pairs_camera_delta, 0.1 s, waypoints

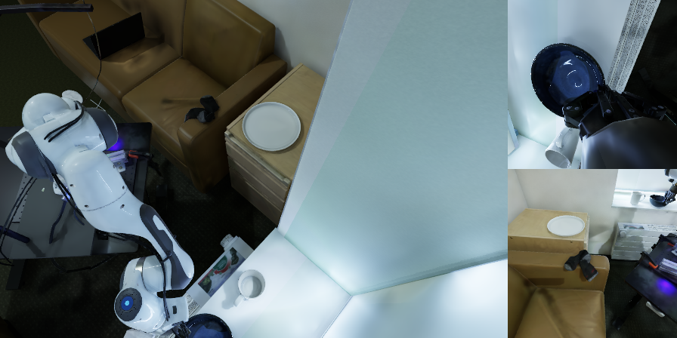R -229 506 1030, 18 56 81, -82 -36 44, 9. Camera 1434, 0 -46 -89

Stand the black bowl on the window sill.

position x=+12 y=+7 z=+0 rotation rx=-0.5 ry=+1.3 rz=-0.3 grip=-9
